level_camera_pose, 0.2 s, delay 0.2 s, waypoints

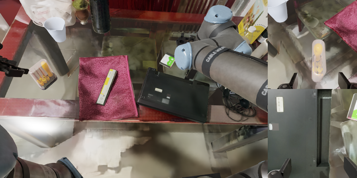R 293 639 479, 0 100 0, 27 -1 96, 87. L -427 579 426, 31 82 49, 84 1 -54, 70. Camera 762, 5 86 51, 100 -6 0
R573660370500600500527499596087 L393645357531582549584501446070

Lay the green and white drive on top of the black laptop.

R571661376500600500510500599088
